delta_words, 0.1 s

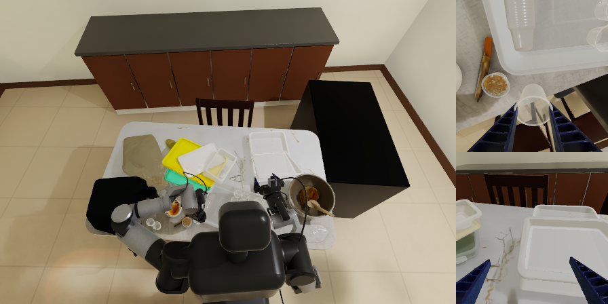R 205 1157 542, -23 25 94, 97 2 23, 103. L -165 1210 311, 5 100 -4, 90 -6 -43, 41. Camera 1330, 0 85 52, 100 0 0

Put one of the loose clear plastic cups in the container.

L right 24 down 3 away 14 tipnear 1 cw 9 tipright 2 close 1
